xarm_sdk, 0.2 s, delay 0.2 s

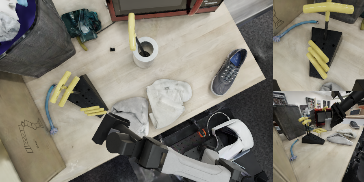R 353 309 150, 64 42 -64, 55 -84 -1, 40. Camera 388 178 896, 4 -2 -100, -46 -89 0
arm.set_servo_cartesian([352.6, 309.1, 149.5, -179.5, -50.2, 32.9])
arm.set_gripper_position(457)

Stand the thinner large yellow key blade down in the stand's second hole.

arm.set_servo_cartesian([355.9, 307.5, 210.9, -180.4, -61.1, 32.9])
arm.set_gripper_position(464)
